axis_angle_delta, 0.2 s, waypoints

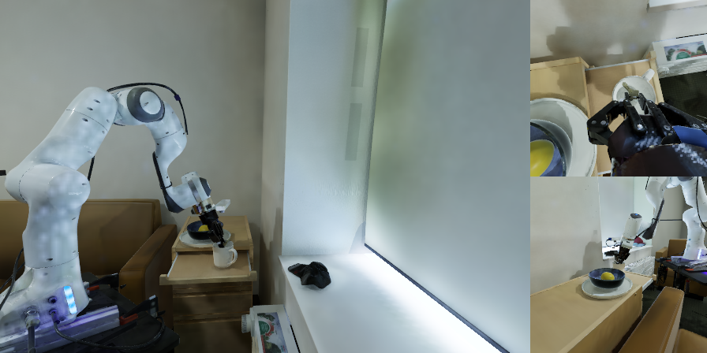R 603 7 56, 23 -35 -91, -84 -54 0, 28. Camera -207 -847 516, 79 60 -13, 61 -79 0

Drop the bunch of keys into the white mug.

position: 0.7 0.0 -2.0; rotation: -0.74 -0.54 -0.39 0.5; gripper: 0.0
